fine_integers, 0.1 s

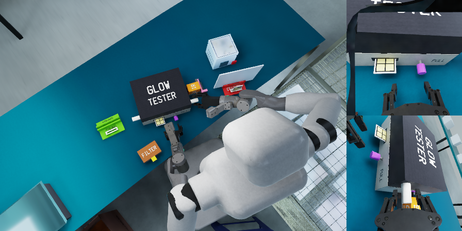R 383 -49 111, 55 70 -45, 70 -9 71, 39. L 312 113 48, 76 -21 -61, -13 -98 17, 59. Camera 64 237 1263, 24 -12 -96, -43 -90 1
38254,-4926,11138,16374,21091,16378,3906,31233,11309,4825,26398,-666,12609,5938

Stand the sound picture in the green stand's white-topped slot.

38263,-4928,11144,16401,21086,16396,4040,31903,12699,5239,26691,-954,12878,5994
